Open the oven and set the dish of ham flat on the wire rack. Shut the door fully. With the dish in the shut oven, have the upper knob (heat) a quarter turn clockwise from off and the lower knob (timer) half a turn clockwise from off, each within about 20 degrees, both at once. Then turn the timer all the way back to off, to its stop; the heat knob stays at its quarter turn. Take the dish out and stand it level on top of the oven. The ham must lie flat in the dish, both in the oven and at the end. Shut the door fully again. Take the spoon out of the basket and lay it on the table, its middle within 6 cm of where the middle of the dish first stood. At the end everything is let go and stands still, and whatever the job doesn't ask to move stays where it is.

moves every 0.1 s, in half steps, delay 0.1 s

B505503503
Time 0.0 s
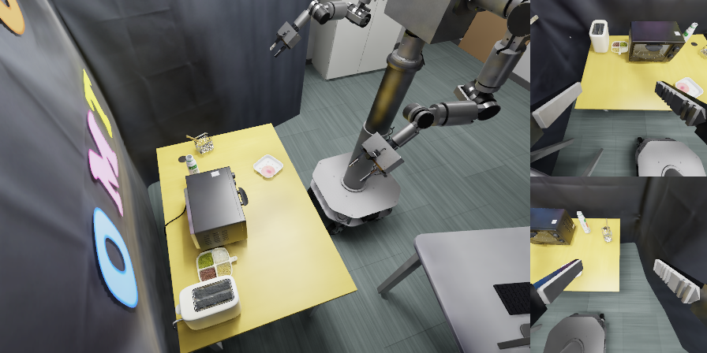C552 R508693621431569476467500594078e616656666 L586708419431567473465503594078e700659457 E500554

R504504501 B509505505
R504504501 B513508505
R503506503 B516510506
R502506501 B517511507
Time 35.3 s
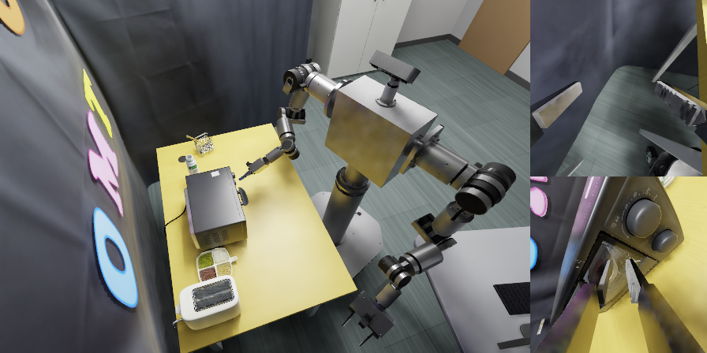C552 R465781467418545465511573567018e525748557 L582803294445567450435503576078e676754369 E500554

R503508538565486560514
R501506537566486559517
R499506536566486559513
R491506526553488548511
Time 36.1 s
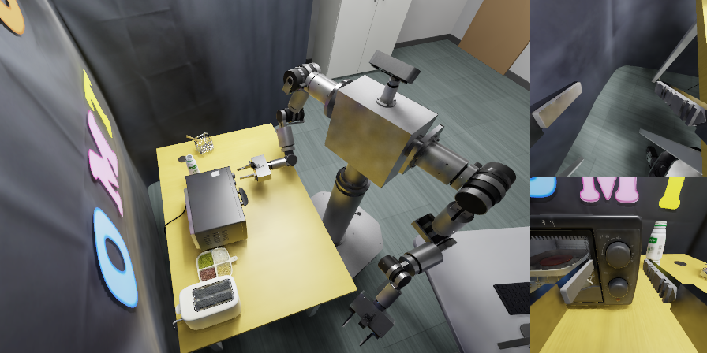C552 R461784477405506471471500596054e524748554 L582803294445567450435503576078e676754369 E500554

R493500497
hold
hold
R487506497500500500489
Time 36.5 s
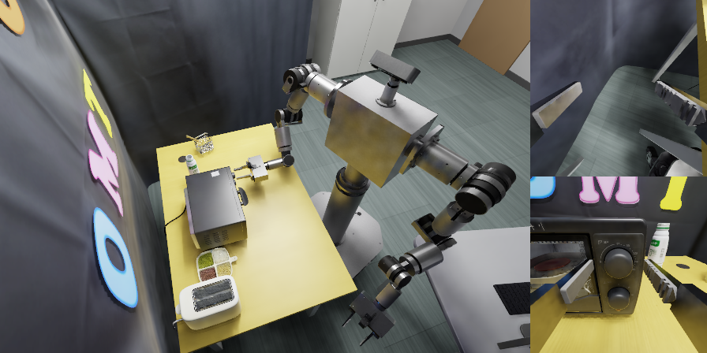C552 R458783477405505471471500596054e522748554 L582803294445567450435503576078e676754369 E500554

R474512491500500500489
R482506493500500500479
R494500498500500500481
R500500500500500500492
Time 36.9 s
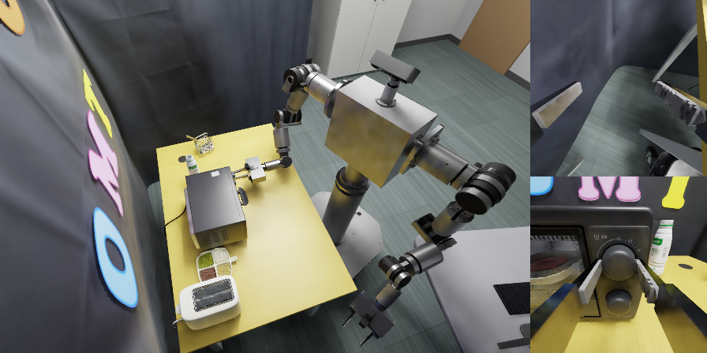C552 R455785476405505470470500596035e520748552 L582803294445567450435503576078e676754369 E500554

R500500500500500500492
R500500500500500500492
R500500500475502493490
R500500500450502485490
R500500500428504478490
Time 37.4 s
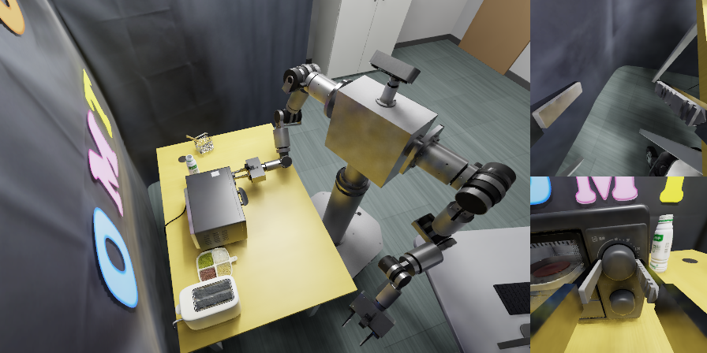C552 R455785475405505470471514595035e521748552 L582803294445567450435503576078e676754369 E500554

R500502500412506472490
R500502500406506473490
R500500500406506473490
R500500500409504472490
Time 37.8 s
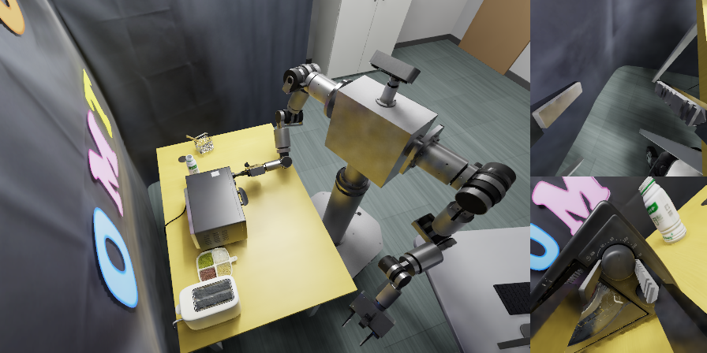C552 R455784475405505470484575564035e522748552 L582803294445567450435503576078e676754369 E500554

R500500500409504472490
R500500500431504477490
R499502502451504484490
R499502502475502493490
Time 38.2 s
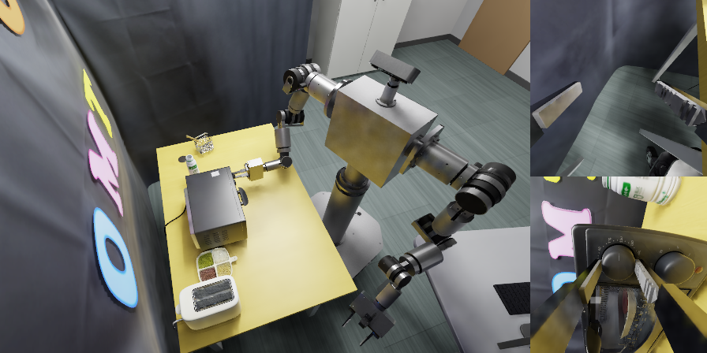C552 R455784475405504470501599510035e524749553 L582803294445567450435503576078e676754369 E500554

hold
hold
hold
R500500500500500500514
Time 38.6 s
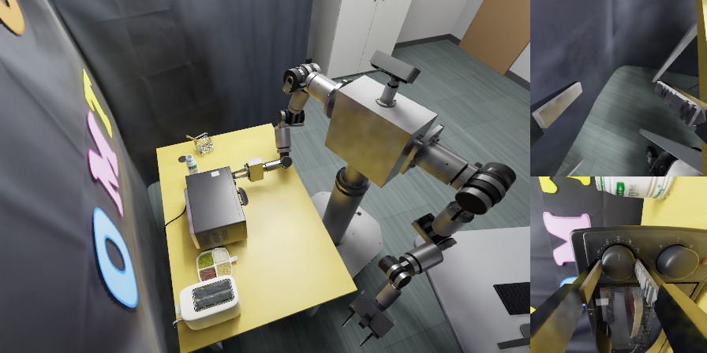C552 R455784475405504470503600503035e524749553 L582803294445567450435503576078e676754369 E500554

R500500500500500500507
R500500500500500500511
R500500500500500500510
R503500500
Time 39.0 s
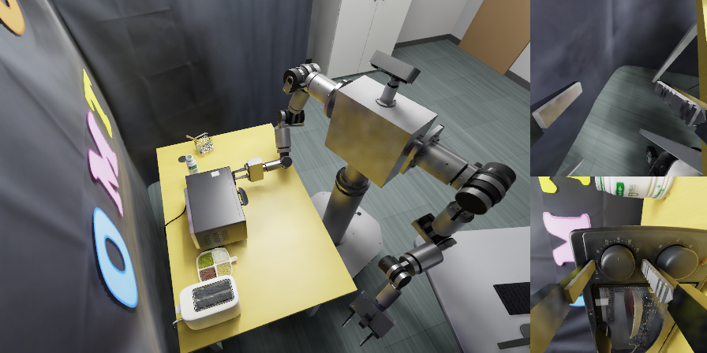C552 R455784475405504470503600503053e524749553 L582803294445567450435503576078e676754369 E500554

hold
R525504507
R550508515
R537514512538496510500
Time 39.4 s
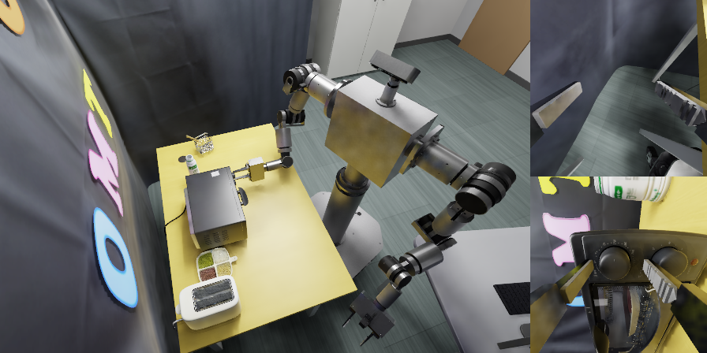C552 R458785477405505471504600504054e525749553 L582803294445567450435503576078e676754369 E500554

R516518505573492518500
R507522501583492521500
R504528501589492524500
R504530501589492524500
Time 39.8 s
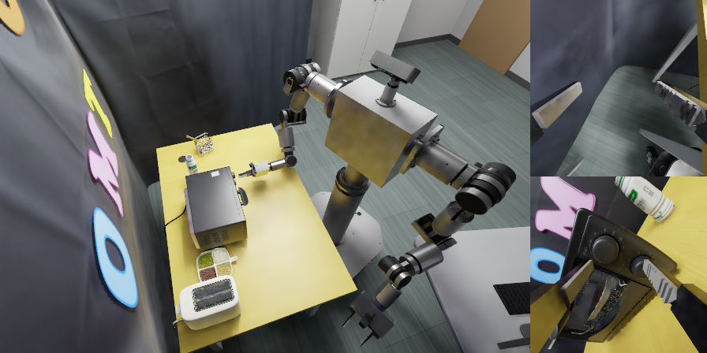C552 R462789478405507469489583554054e527749554 L582803294445567450435503576078e676754369 E500554

R503530500589490524500
R503528500589490524500
R504528501589492524500
R501524498580492522500
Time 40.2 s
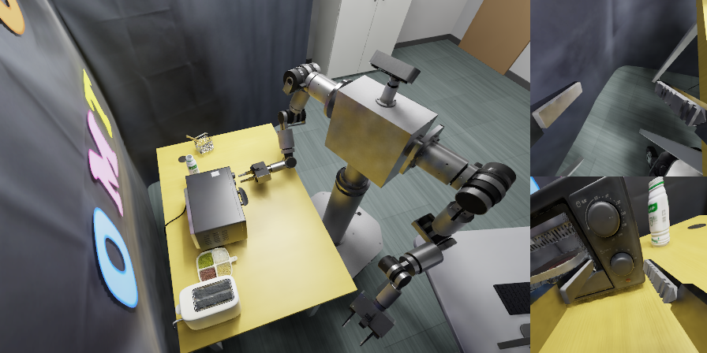C552 R463796478406512469473525593054e526749552 L582803294445567450435503576078e676754369 E500554

R497520497573492518500
R479518494541496510500
R463516488510500503500
R476508491
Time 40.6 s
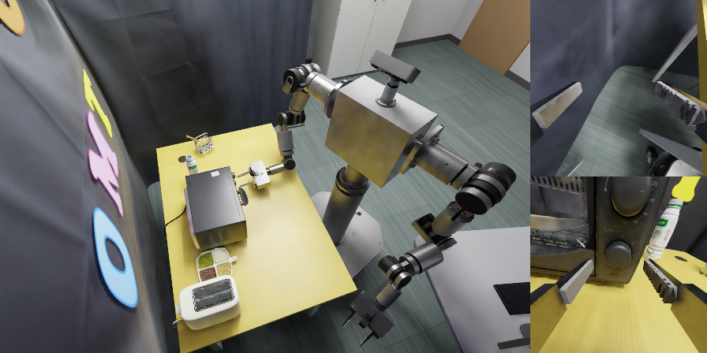C552 R460800477405514471469482593054e525750549 L582803294445567450435503576078e676754369 E500554

R495502496
hold
hold
hold
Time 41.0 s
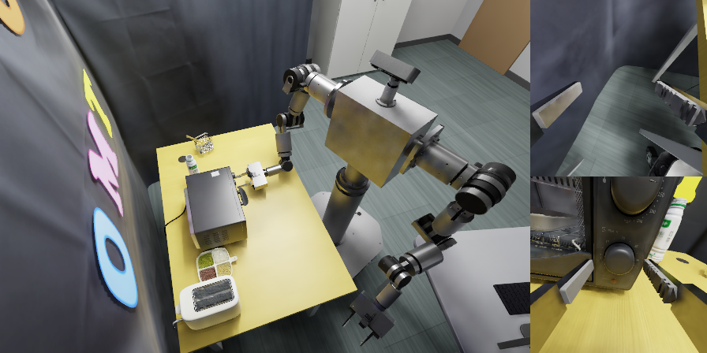C552 R457801476405513471469482593054e524750547 L582803294445567450435503576078e676754369 E500554

R490500497498500499489
R477500494498500499489
R484502497500500500479
R494500498500500500481
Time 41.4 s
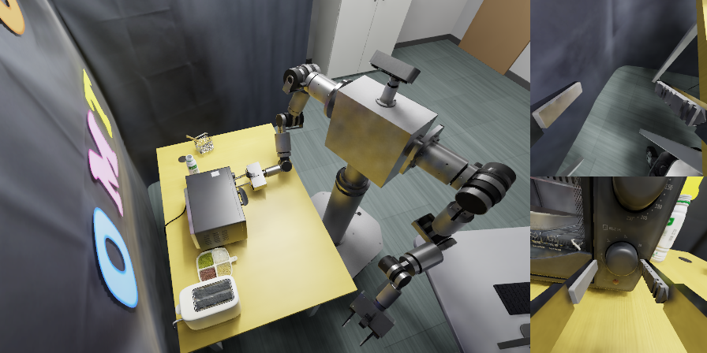C552 R456801475405514471469483593040e523749547 L582803294445567450435503576078e676754369 E500554

R501500498500500500492
R501500498500500500493
R500500500500500500493
R500500500475504493490
R500500500452506486490
R500500500428510478490
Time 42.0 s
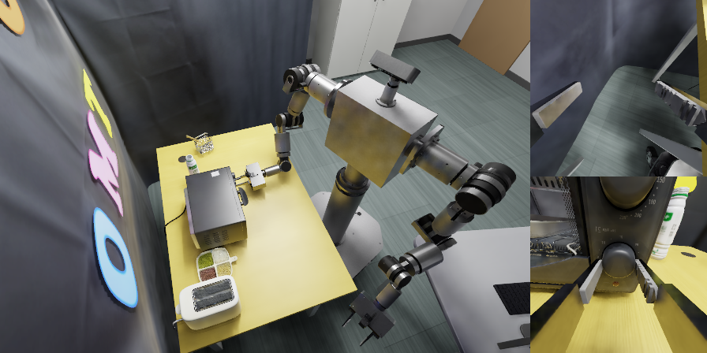C552 R455801476405514471470497595034e523749547 L582803294445567450435503576078e676754369 E500554

R500502500410514471490
R500502500406514470490
R500500500405514471490
R500500500406514473490
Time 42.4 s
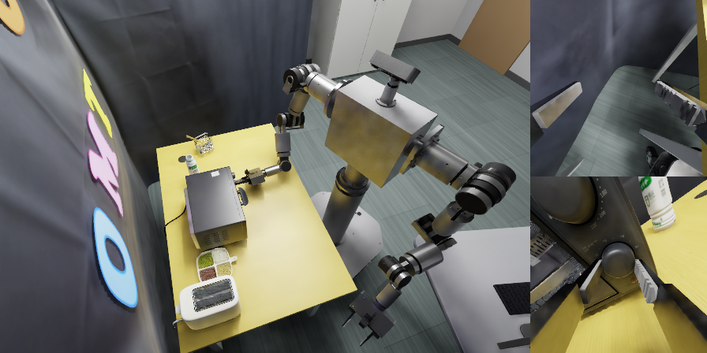C552 R455801475406514470482555582034e524750547 L582803294445567450435503576078e676754369 E500554

R500500500407514471490
R500502500406514470490
R499502502406514470490
R499502502406514470490
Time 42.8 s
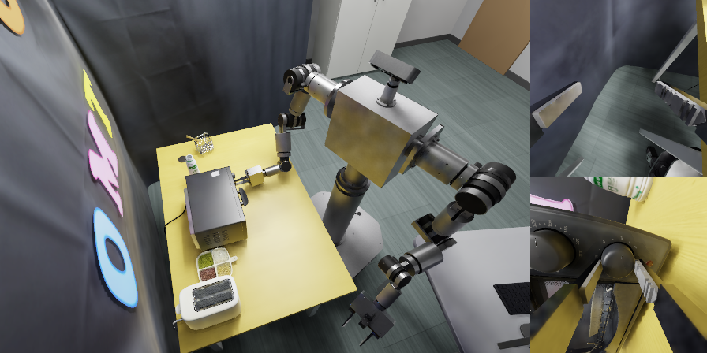C552 R455800475406513470509599514035e526750547 L582803294445567450435503576078e676754369 E500554

R500502500405514472490
R500502500406516470490
R501502498406514470490
R500502500407514471490
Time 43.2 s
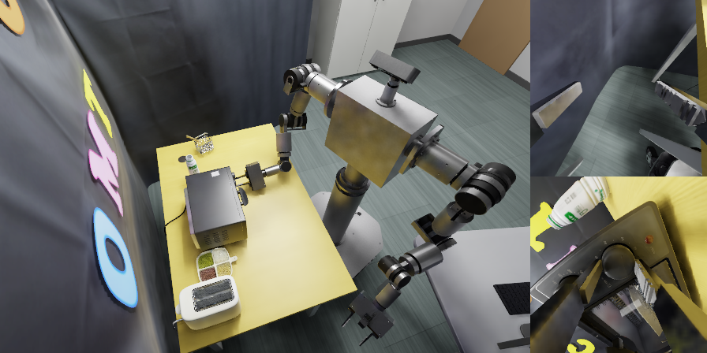C552 R455799476405512470528577443034e527750547 L582803294445567450435503576078e676754368 E500554

R500502500412512472490
R498502499432510479490
R500502497450508485490
R500502500475504493490
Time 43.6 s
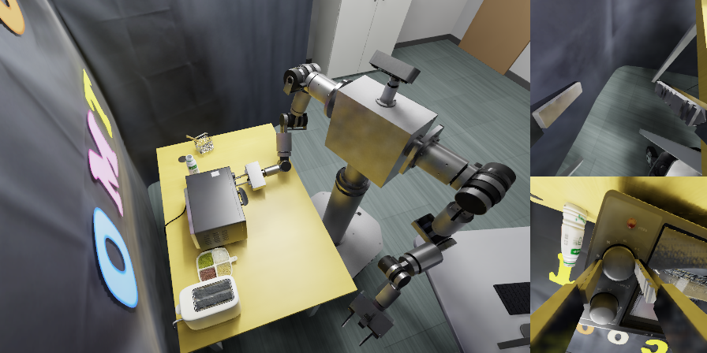C552 R455799476405512471531526409034e528750548 L582803294445567450435503576078e676754368 E500554

hold
hold
hold
R500502497525496507490
R500502497550492515490
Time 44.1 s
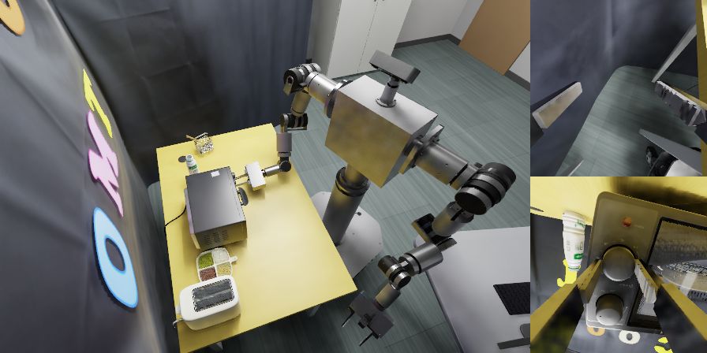C552 R455799476405512471531523408034e528750547 L582803294445567450435503576078e676754368 E500554

R500502500573488521490
R500502500592486526490
R500502500597486530490
R500502500597486530490
